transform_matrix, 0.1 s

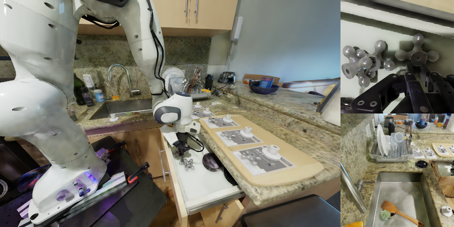R 393 -200 63, 0 -1 -100, 39 92 -1, 15. Camera 41 -440 534, 66 60 -46, 66 -75 -2
matrix: -0.919 0.394 -0.005 0.393 0.394 0.919 -0.007 -0.200 0.002 -0.008 -1.000 0.063; gripper: 0.015

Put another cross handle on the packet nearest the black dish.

matrix: -0.919 0.394 -0.005 0.394 0.394 0.919 -0.007 -0.200 0.001 -0.008 -1.000 0.092; gripper: 0.000
